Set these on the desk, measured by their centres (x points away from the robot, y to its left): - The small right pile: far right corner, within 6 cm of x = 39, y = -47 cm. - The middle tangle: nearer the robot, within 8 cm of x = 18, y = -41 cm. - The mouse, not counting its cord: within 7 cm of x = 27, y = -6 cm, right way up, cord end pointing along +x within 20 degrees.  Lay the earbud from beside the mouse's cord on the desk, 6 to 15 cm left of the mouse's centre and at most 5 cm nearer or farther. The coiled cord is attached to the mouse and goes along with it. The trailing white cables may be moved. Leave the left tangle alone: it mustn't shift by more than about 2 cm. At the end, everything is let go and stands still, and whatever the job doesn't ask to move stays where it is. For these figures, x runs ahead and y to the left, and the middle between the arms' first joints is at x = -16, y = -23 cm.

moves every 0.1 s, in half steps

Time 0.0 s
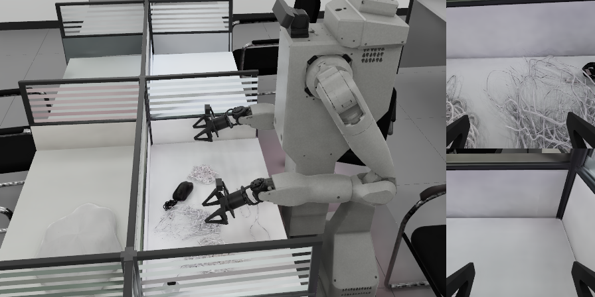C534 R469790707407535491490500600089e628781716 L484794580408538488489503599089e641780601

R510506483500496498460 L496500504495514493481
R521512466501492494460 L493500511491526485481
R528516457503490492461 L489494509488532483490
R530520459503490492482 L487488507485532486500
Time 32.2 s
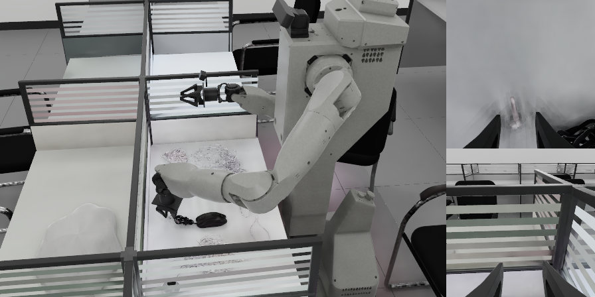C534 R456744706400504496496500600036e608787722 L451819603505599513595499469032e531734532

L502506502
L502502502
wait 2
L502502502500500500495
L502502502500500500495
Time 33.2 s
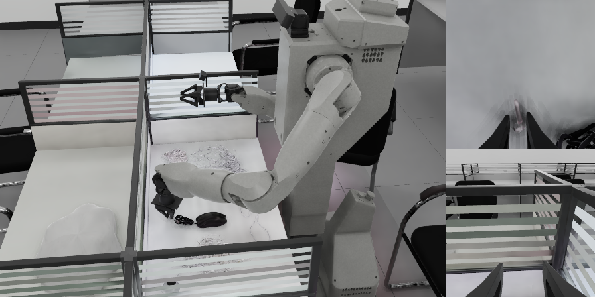C534 R456744706400504496496500600036e608787722 L450819603504599514595501469013e531735532

L504502498500500498493
L502500498500500500495
L502500498500500500495
L502502498500500500495
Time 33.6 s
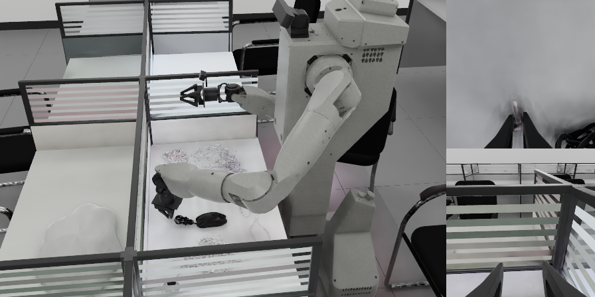C534 R456744706400504496496500600036e608787722 L450819603504599514595500469009e531735532

L502502500500500500505
L502480500
L500458498
L494424499
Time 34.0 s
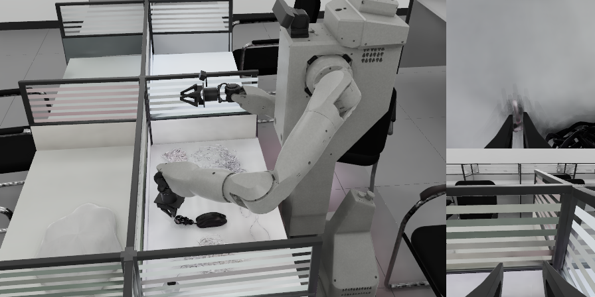C534 R456744706400504496496500600036e608787722 L454817604507599513595497467009e531733531

L486398499
L478420498501498506500
L478458498501498506500
L490492497
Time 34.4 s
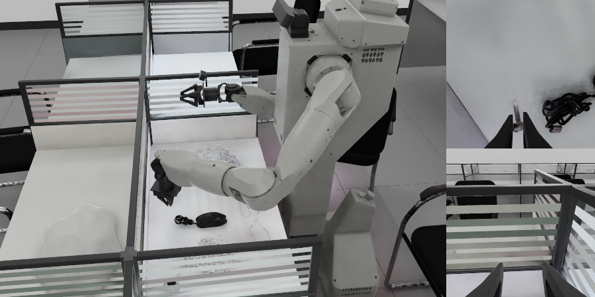C534 R456744706400504496496500600036e608787722 L451804604505599514595500468009e531729528

L502504500
L496498500
L492492501
L492492501
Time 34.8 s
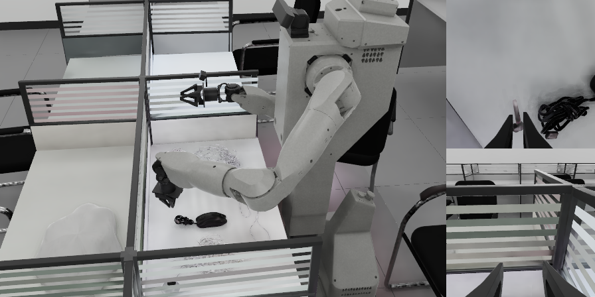C534 R456744706400504496496500600036e608787722 L452806604506599513595499468009e531729528

L494494499
L496498500
hold
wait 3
L522500484
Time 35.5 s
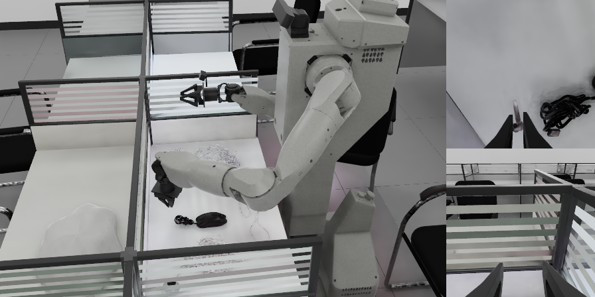C534 R456744706400504496496500600036e608787722 L452805603505599514595500468009e532729528

L545500468
L561502454
L563506448
L563506452
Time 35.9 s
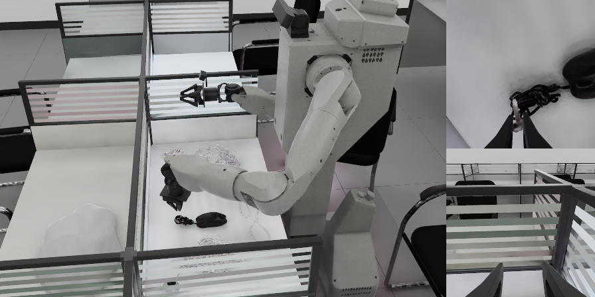C534 R456744706400504496496500600036e608787722 L461804596504599514595501469009e540726520

L563504456
L560504458
L561506456
L563506456
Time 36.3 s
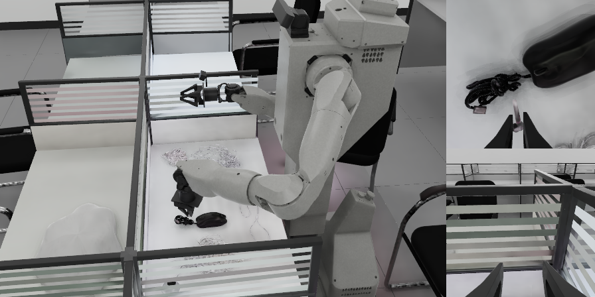C534 R456744706400504496496500600036e608787722 L472804588504599514595501469009e550723513

L565506456
L563504456
L563502456
L561508456e563488474
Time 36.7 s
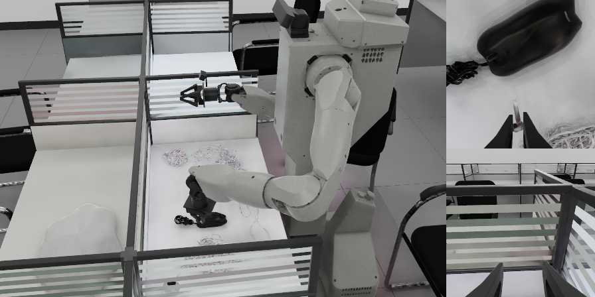C534 R456744706400504496496500600036e608787722 L483805580504599514595500469009e561719507

L560516458e561490476
L552538467
L540546478
L523540488
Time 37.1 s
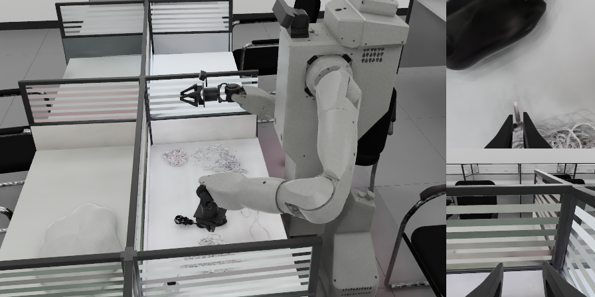C534 R456744706400504496496500600036e608787722 L491811574505599514595500469009e569718504

L513522495
L506520497
L502522500
L500524500
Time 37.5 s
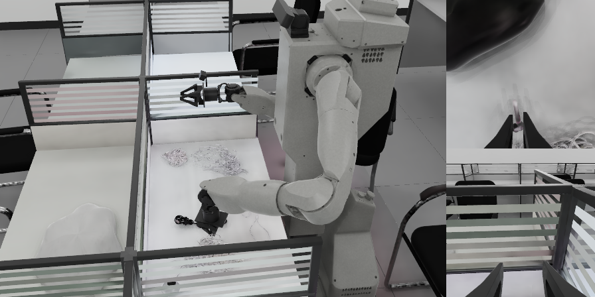C534 R456744706400504496496500600036e608787722 L492814574504599513595500470009e569719504

L504520502
L504520502
L504518500
L504520500
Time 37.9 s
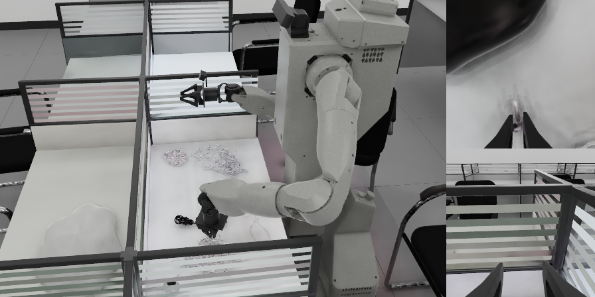C534 R456744706400504496496500600036e608787722 L492817574504599514595500470009e569721505

L504516502
L504512502
L502506502
hold
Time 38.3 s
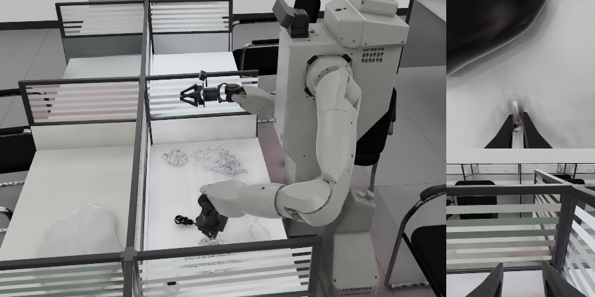C534 R456744706400504496496500600036e608787722 L492819574505599514595500470009e569721505

hold
hold
hold
hold
L502500500500500500531
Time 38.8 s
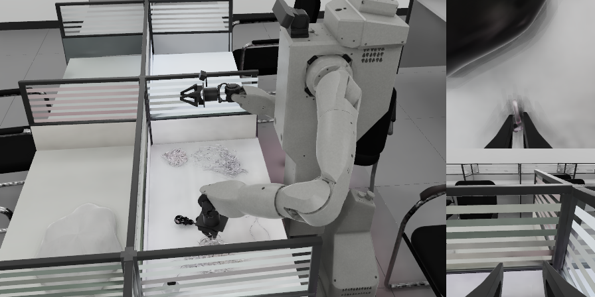C534 R456744706400504496496500600036e608787722 L492819574505599513595500469014e568722505

L502500500500500500531
L502500500500500500521
hold
hold
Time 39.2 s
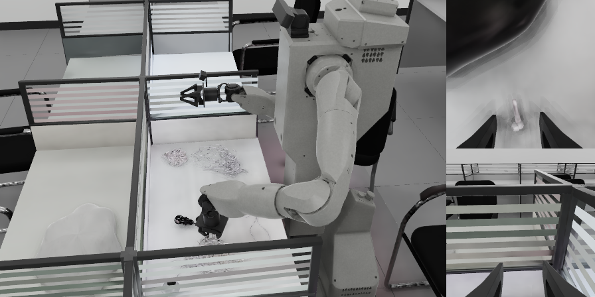C534 R456744706400504496496500600036e608787722 L492819574505599514595500469039e569721505

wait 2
L500452500
L500404500
L494372497
L481366492
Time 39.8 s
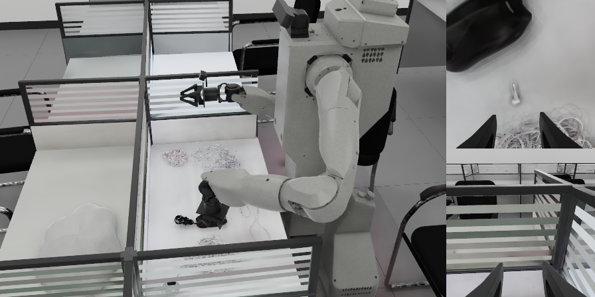C534 R456744706400504496496500600036e608787722 L493802575505599514595500468039e571716503

L491422493
L500474498
L508506499
L508504501
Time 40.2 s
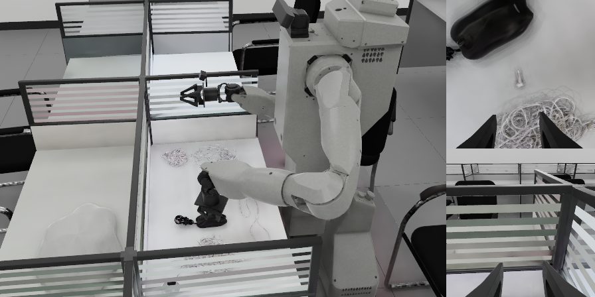C534 R456744706400504496496500600036e608787722 L492796574504599513595500468039e572712501

hold
hold
hold
hold
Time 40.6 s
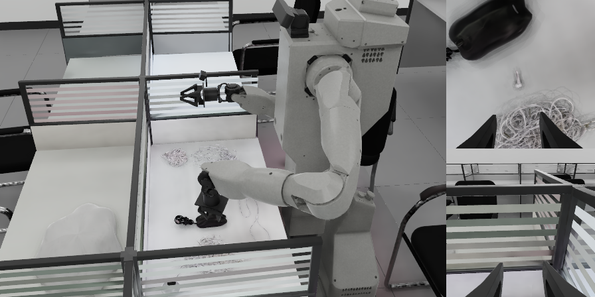C534 R456744706400504496496500600036e608787722 L492796574504599514595500468039e572712501

hold
hold
hold
hold
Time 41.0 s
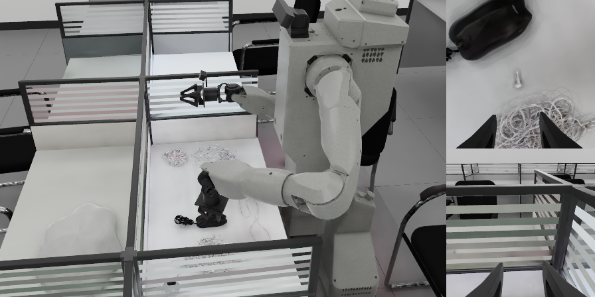C534 R456744706400504496496500600036e608787722 L492796574505599514595500468039e572712501

hold
hold
hold
hold
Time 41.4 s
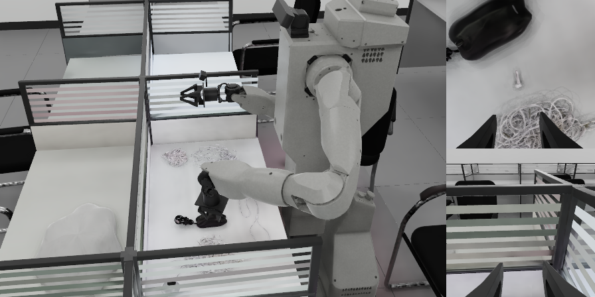C534 R456744706400504496496500600036e608787722 L492796574505599514595500468039e572712501

done
